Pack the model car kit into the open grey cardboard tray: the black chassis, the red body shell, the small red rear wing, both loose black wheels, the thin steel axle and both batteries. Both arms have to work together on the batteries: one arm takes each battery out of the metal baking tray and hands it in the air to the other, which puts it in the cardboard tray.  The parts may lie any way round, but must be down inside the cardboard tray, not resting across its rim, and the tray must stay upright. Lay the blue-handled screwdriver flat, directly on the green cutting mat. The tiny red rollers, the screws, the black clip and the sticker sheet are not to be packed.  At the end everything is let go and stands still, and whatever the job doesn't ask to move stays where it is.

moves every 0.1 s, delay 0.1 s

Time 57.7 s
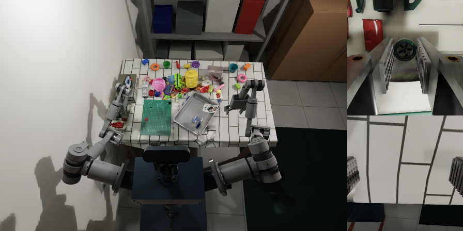C562 R600798413500600500600500503082e612768365 L409819426490599502509499600021e398770363

L500514499
L500508499e491500499
L500504499e490499501
L497503500
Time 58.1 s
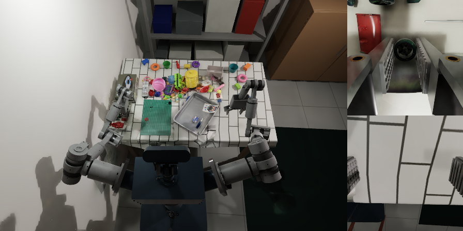C562 R600798413500600500600500503082e612768365 L409824426490600501509499600021e397771362

L499502500500500500514
L500501500500500500508
L500500500500500500505
hold
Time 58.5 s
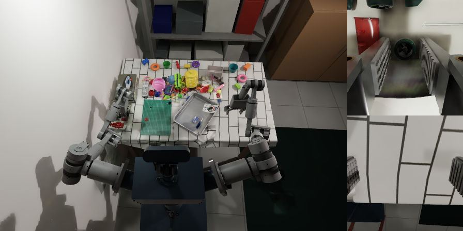C562 R600798413500600500600500503082e612768365 L409825426490599502509499600029e396771362

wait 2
L500494500
L500488500
L500486501
L500486501
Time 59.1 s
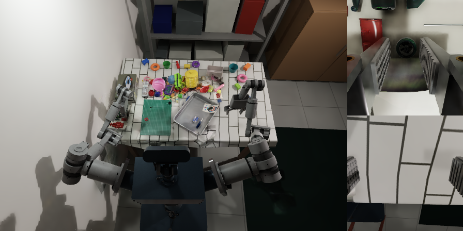C562 R600798413500600500600500503082e612768365 L409822425490599502509499600029e396770362

L500490501
L500490501500500500510e493495505
L500487500500500500510e493493507
L499486501501500501508
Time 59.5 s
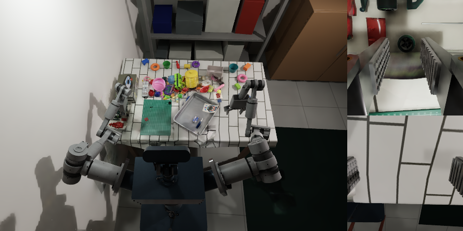C562 R600798413500600500600500503082e612768365 L409817425490600501509500600034e395768365

L500486501
L500486501
L500486501
L501488501
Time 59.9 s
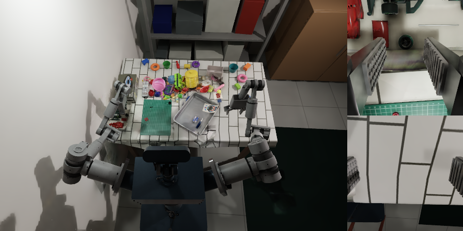C562 R600798413500600500600500503082e612768365 L409811425489599502509499600037e395766367

L500494501
hold
hold
hold
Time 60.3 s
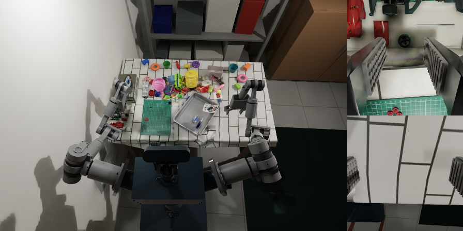C562 R600798413500600500600500503082e612768365 L409809426489599502509499600037e395765368

L504500501500502500500e501499501
L512502505500507499500e504497502
L523504511501514499500e509496504
L534505515501520499500e514494506
L543506516501524499500e517491507
